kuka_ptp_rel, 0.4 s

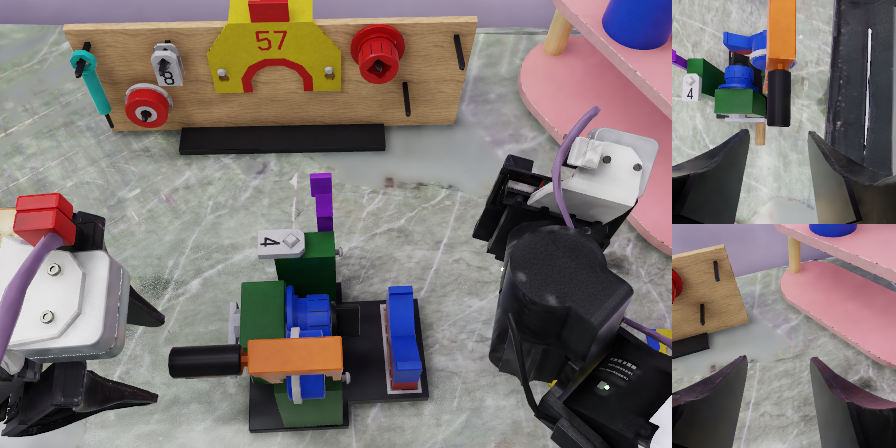R joints 42 70 33 30 58 9, 336 -191 220, 96 -27 -6, -28 -96 -6, 51. L joints -30 59 79 -70 41 45, 142 118 310, 9 -81 -57, -99 -5 -9, 49. Camera 5 -10 706, 51 1 -86, 1 -100 -1

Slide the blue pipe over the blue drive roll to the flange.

R: PTP_REL {A1 -7.62, A2 6.47, A3 4.17, A4 7.31, A5 -3.44, A6 -4.52}
R: GRIP(51.3)
L: GRIP(48.2)
